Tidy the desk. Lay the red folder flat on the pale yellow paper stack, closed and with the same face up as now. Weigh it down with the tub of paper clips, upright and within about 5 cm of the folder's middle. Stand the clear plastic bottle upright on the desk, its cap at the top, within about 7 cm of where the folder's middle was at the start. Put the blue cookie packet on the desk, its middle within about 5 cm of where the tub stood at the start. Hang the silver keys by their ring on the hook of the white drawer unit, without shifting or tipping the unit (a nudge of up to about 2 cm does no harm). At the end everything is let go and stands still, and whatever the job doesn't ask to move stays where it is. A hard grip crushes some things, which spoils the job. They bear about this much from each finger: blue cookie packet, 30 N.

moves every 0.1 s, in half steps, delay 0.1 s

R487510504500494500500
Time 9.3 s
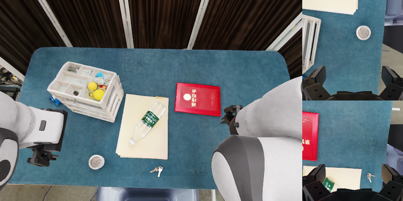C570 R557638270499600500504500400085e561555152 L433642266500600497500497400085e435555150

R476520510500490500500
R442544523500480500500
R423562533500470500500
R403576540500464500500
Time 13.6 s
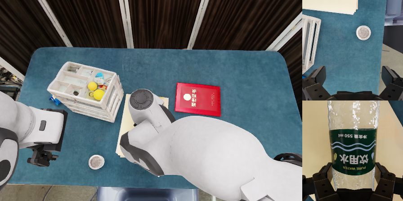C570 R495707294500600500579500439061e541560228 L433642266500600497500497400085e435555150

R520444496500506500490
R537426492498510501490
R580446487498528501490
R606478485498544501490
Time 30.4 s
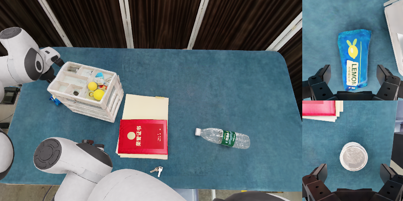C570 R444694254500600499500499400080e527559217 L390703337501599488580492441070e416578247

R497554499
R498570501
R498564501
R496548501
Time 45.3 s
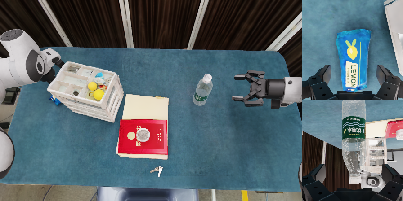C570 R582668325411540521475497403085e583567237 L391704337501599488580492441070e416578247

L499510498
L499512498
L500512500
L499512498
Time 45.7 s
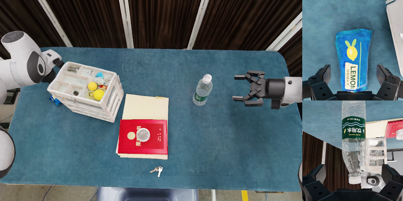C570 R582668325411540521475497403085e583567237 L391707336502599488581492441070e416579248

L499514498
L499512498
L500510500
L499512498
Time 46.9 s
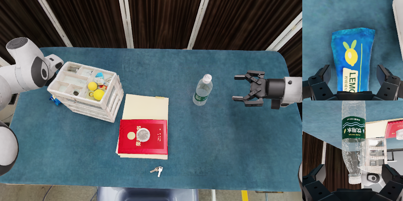C570 R582668325411540521475497403085e583567237 L391712335502599488581491442070e415581249

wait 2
L500500500500500500481
L500502500500500500481
L500502500500500500486
L500502500500500500495
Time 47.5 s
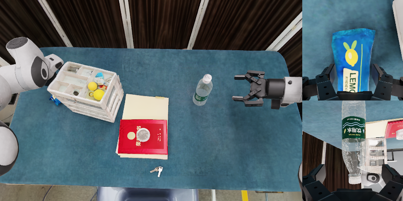C570 R582668325411540521475497403085e583567237 L391712335502599488581491442051e415581249

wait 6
L500502500
L500504500
L500502500
hold
hold
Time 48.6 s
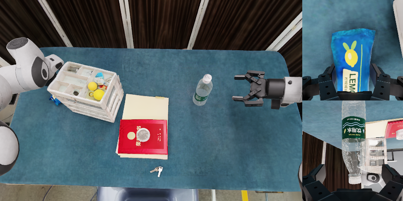C570 R582668325411540521475497403085e583567237 L391713335502599488581491442051e415582249

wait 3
L500498500500500500509
L500498500500500500509
L500498500500500500506
hold
L500498500500500500490
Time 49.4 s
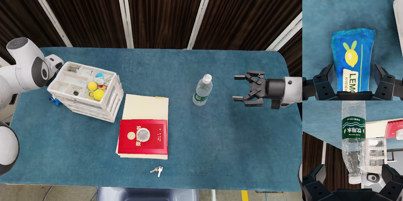C570 R582668325411540521475497403085e583567237 L391713335502599488581491442059e415582249

L500500500500500500490
L499500498500500500494
hold
hold
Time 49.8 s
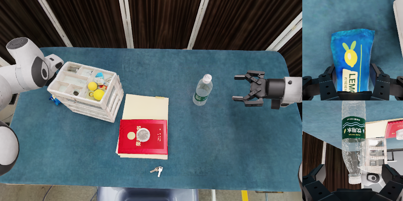C570 R582668325411540521475497403085e583567237 L391712335502599488581491442050e416580249

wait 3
L500492500
L501482502
L501462504
L501450504
L501460502
L500478500
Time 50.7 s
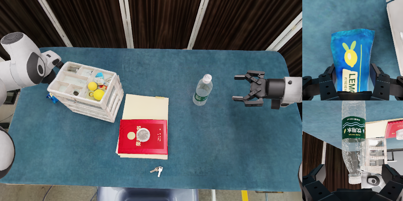C570 R582668325411540521475497403085e583567237 L390704336502599488581491442050e416578247

L500496500
hold
L501496502
L501496502
hold
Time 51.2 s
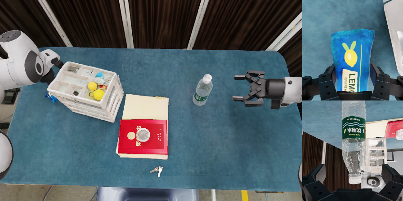C570 R582668325411540521475497403085e583567237 L390704335502599488581491442050e416577246

hold
hold
L489492493
L477484487
L451466459
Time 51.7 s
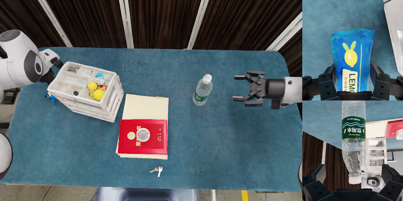C570 R582668325411540521475497403085e583567237 L388703334502599488581491442050e416575244

L436456439
L444454411
L461460399
L491476387
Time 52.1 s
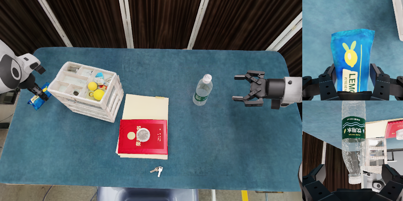C570 R582668325411540521475497403085e583567237 L377693315503599487581490442050e415565232

L502486382
L523494381
L536494385
L559498395
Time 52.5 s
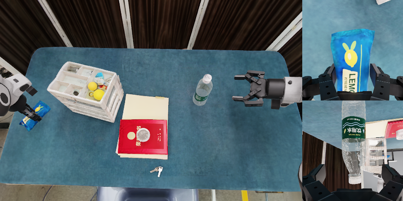C570 R582668325411540521475497403085e583567237 L381691294503599487581490442050e420556219

L569502402501498502500
L584508416501492502500
L592508426501488502500
L600510438501488502500
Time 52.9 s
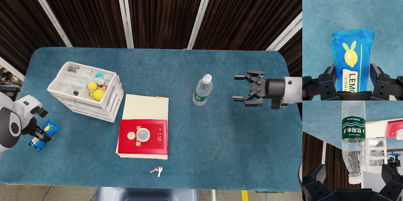C570 R582668325411540521475497403085e583567237 L397692275503599487584490447050e427550204

L604512445503490501500
L609516454503490501500
L613516459501490502500
L612522464501490502500
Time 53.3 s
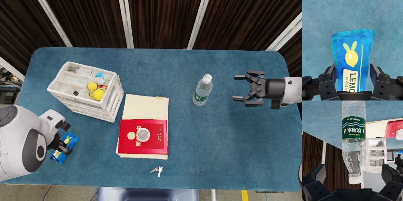C570 R582668325411540521475497403085e583567237 L420695265504599487588491453050e433547196

L609528467502490499500
L590548473502492499500
L573562485
L546560500
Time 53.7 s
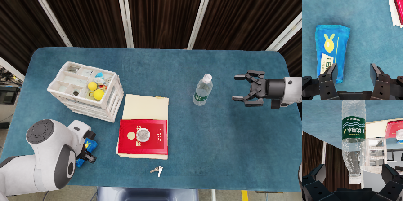C570 R582668325411540521475497403085e583567237 L439704259504599488590491457050e437548199

L528546503
L508524504
L503516501
L501508502
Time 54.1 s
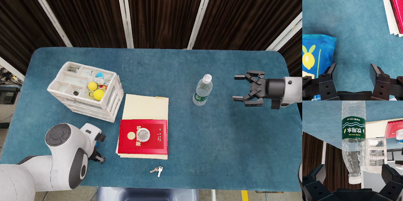C570 R582668325411540521475497403085e583567237 L443711259504599488590491458050e436550209

L501504502
hold
hold
hold
L501488502
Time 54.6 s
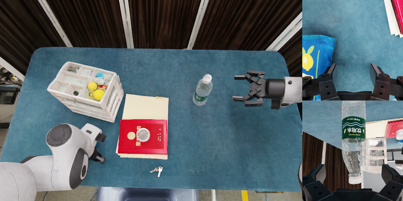C570 R582668325411540521475497403085e583567237 L443711259504599488590491457050e436550209

L499476503
L498456501
L497446499
L477464505501506504520
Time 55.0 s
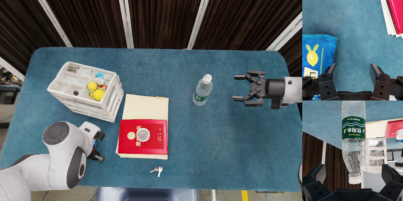C570 R582668325411540521475497403085e583567237 L442704260504599489590491458050e437549204

L454488515502510508520
L437508518503510510516
L437508525505510509507
L457502518504508507500
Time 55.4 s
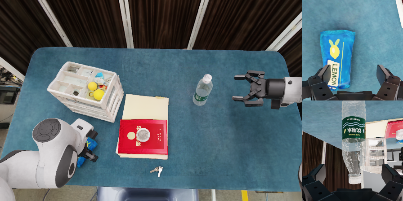C570 R582668325411540521475497403085e583567237 L432703264498600491587498451070e436548200

L472502511502504506500
L490502503
hold
hold
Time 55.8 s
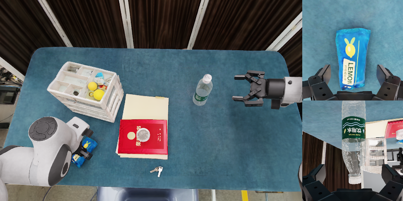C570 R582668325411540521475497403085e583567237 L428703265495600492586500449070e434548202

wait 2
L498504501500502500500
L494510500500504500500
L494512500
L494512500
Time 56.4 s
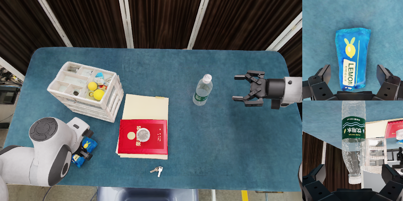C570 R582668325411540521475497403085e583567237 L427705265495600492585500448070e433549204

L498512501500502500500
L498512501
L499514503
L499512503
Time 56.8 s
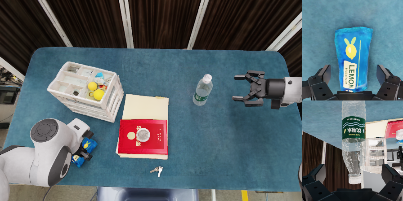C570 R582668325411540521475497403085e583567237 L427707265495600492585500447070e432550207

L499512503
L498512501
L498514501
L500514500
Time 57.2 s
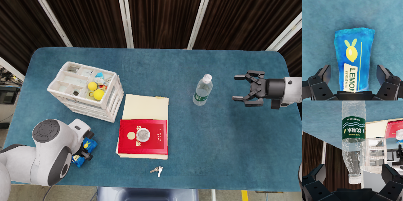C570 R582668325411540521475497403085e583567237 L427710265495600492585500447070e431551211

L501514502
L499512503
L501510502
L501504502
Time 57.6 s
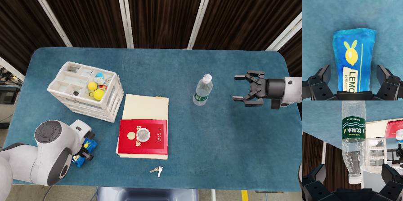C570 R582668325411540521475497403085e583567237 L427712265495600492585500447070e430552214

hold
hold
hold
hold
L500500500500500500480
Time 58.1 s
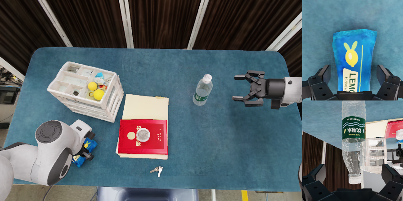C570 R582668325411540521475497403085e583567237 L427712265495600492585500447070e430552214

L500502500500500500480
L500502500500500500485
L500502500500500500494
hold
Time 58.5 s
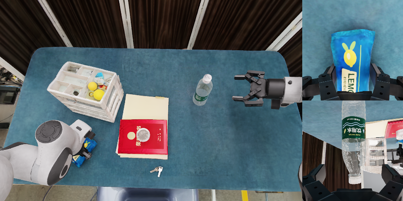C570 R582668325411540521475497403085e583567237 L427712265495600492585500447051e430552214

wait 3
L501490497
L501476497
L520472491
L539476483
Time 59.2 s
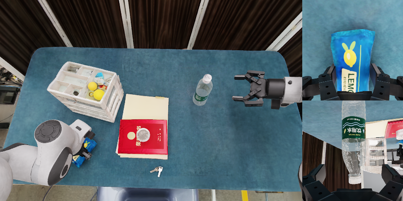C570 R582668325411540521475497403085e583567237 L428709265495600492585500447051e431551211

L555492474
L555496476
L544500481
L535504485
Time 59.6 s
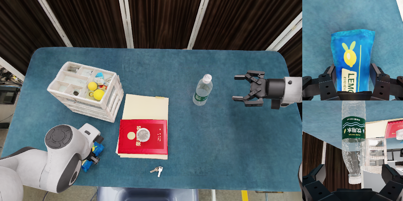C570 R582668325411540521475497403085e583567237 L439709260495600492585500447051e435550207

L518510492
L508514498
L501516502
L499514503
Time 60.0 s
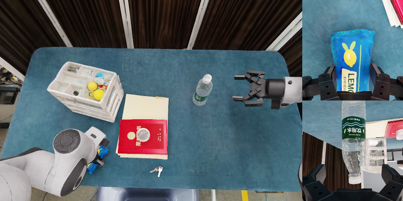C570 R582668325411540521475497403085e583567237 L442712258495600492585500447050e435551210

L499508504
L499502504
hold
hold
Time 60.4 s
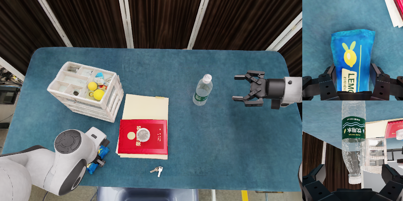C570 R582668325411540521475497403085e583567237 L441712258495600492585500447050e434551212

hold
L501498502500500500513
L501498502500500500513
L500498500500500500509
hold
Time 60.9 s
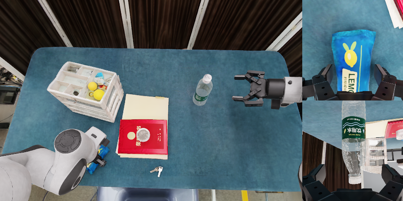C570 R582668325411540521475497403085e583567237 L441712259495600492585500447063e435551211

L503484503
L504472507
L511442515
L519424519
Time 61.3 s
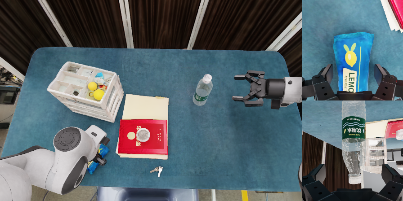C570 R582668325411540521475497403085e583567237 L443705261495600493585500447063e438549203

L554434518504492499477
L581458516506482498477
L608488503508474498481
L618490502510470499491
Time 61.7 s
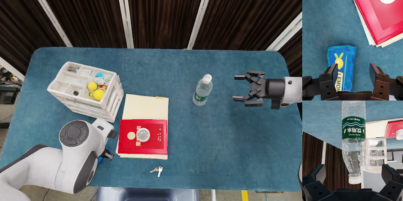C570 R582668325411540521475497403085e583567237 L458697264497600496591501458040e442547193

L625494491512468498500
L623498483512466498500
L615502473516458497500
L615504467518450498500
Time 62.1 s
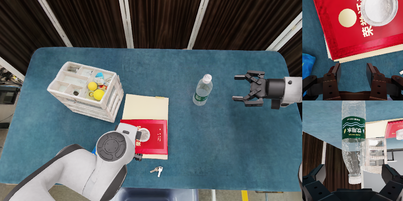C570 R582668325411540521475497403085e583567237 L484696261499600505599502483040e446548192

L609508454519450500500
L609512448519446500500
L605512447518450498500
L602512444518452496500e506508551
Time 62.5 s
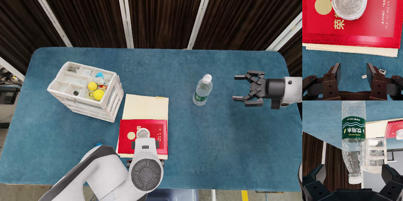C570 R582668325411540521475497403085e583567237 L500697253496599513599503511040e450549195

L579510453516462497500e501508550
L562506463514470498500e500508544
L534504481508482499500e499506530
L510500499
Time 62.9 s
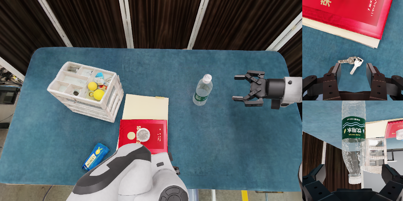C570 R582668325411540521475497403085e583567237 L512698246494598520596500529040e450550200

L492500509
hold
hold
hold
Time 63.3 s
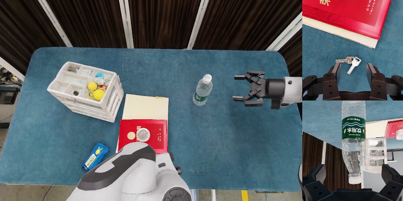C570 R582668325411540521475497403085e583567237 L512698247494598519596500529040e450550203

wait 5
L499518498
L499536498500502500500
L501558497500504500500
L504562505
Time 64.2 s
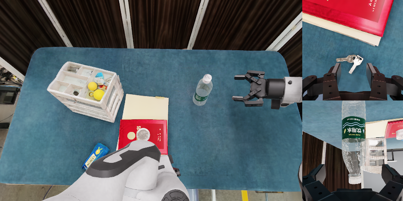C570 R582668325411540521475497403085e583567237 L511706246494598518596501528040e452553210

L505542503
L507526502e563508473
L500522506e548508480
L497520505e538508488
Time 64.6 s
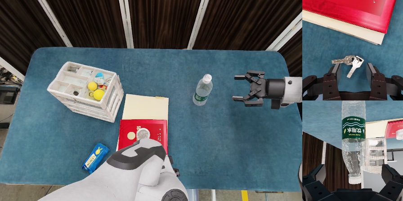C570 R582668325411540521475497403085e583567237 L511710246494598520596500528040e458555212

L499516503
L499512503
L499508504
L501506502
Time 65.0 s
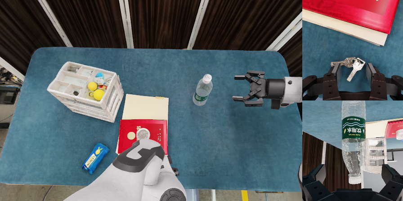C570 R582668325411540521475497403085e583567237 L511713246494598520596500528040e462556211

L499502503
L499502503
L499502503
hold
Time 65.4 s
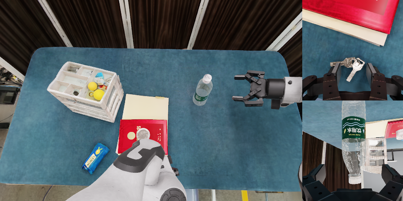C570 R582668325411540521475497403085e583567237 L511713246494598520596500528040e463556211

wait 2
L500504500
L500506500
L500506500
L500506500
L500506500
